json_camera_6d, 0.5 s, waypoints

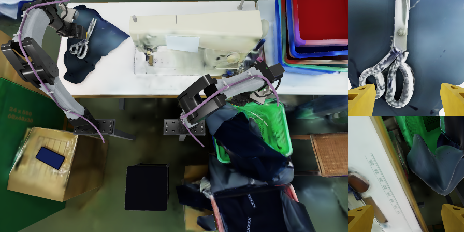R 295 -100 789, 5 11 99, -34 94 -8, 61. L -490 -412 872, 7 -10 99, 99 16 -5, 61. Camera 873, -2 -20 -98
{"right": {"position": [0.295, -0.100, 0.789], "rotation": [0.939, 0.334, -0.081, -0.340, 0.936, -0.085], "gripper": 0.061}, "left": {"position": [-0.490, -0.412, 0.872], "rotation": [0.150, -0.982, -0.113, 0.986, 0.157, -0.051], "gripper": 0.061}}

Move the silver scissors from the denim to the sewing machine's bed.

{"right": {"position": [0.348, -0.041, 0.803], "rotation": [0.798, 0.590, -0.121, -0.603, 0.785, -0.141], "gripper": 0.055}, "left": {"position": [-0.497, -0.454, 0.924], "rotation": [0.204, -0.974, -0.103, 0.975, 0.211, -0.067], "gripper": 0.059}}
